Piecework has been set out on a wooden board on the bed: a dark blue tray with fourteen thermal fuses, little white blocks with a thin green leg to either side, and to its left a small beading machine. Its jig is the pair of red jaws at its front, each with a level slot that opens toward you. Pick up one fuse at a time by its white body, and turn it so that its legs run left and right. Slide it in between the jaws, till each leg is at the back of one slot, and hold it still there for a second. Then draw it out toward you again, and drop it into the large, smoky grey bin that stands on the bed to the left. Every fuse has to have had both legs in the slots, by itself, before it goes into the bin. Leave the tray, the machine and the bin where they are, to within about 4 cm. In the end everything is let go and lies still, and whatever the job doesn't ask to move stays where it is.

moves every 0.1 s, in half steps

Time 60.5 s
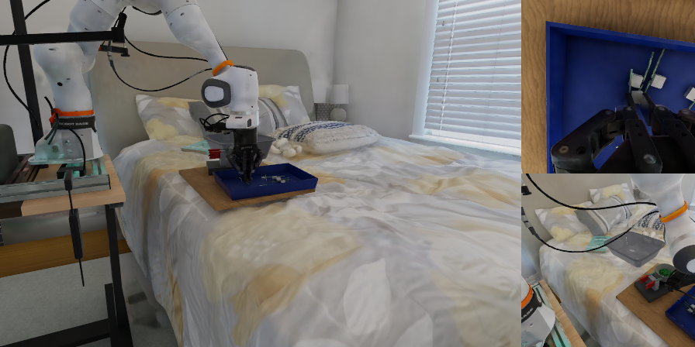C515 R488575518501600503587498549016e407428541

R498500501500498500485
R498500501500500500485
R498500501500500500485
R489488500
R481476502
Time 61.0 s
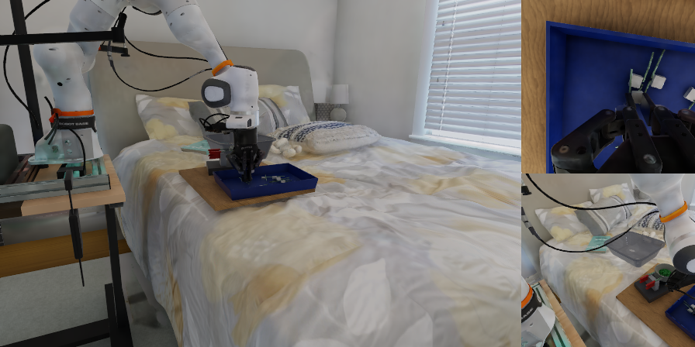C515 R488575519501600503587498549015e407427541

R481458502
R481440502
R481412502
R477390502
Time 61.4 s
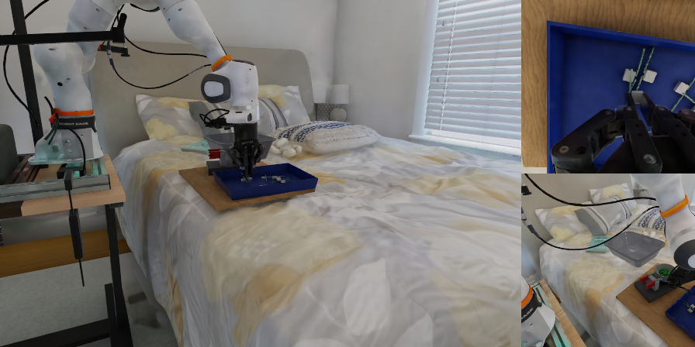C515 R489569519503600503587495549015e405425541

R472408501497458503490
R468434501495416502490
R465464500495384502490
R465484500495370502490
